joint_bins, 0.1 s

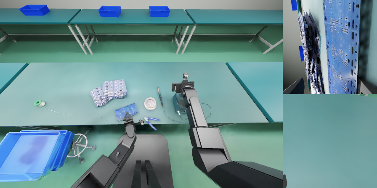R joints -6 9 0 -86 0 0 34, 608 -276 189, 84 -10 -53, -2 -99 16, 99. L joints -12 -3 -30 60 -79 29 -41, 404 130 34, 91 27 -31, -30 -9 -95, 57. Torso joints 0. Base. Camera 220 26 702, 50 -1 -87, 0 -100 1

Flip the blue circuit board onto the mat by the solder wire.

128 128 128 128 128 128 128 252 128 128 128 128 128 128 128 146 128 128 128 128
